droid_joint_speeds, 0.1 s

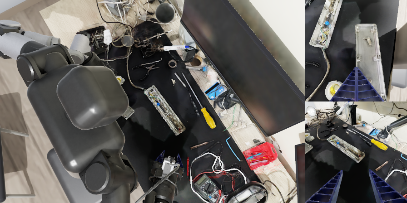R joints 57 -77 -4 -136 13 -12 -39, 215 -232 157, 61 61 -50, 71 -71 0, 58. L joints 28 58 -13 -144 -120 -52 -46, 153 135 89, 18 -62 -76, -97 -26 -2, 2. Camera 92 -287 1471, 13 21 -97, 85 -52 0

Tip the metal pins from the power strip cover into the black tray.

[0.00, 0.00, 0.00, 0.00, 0.00, 0.00, 0.00, 0.43, 0.66, 0.39, 0.59, 0.01, 0.53, 0.41, 0.39, 1.00]
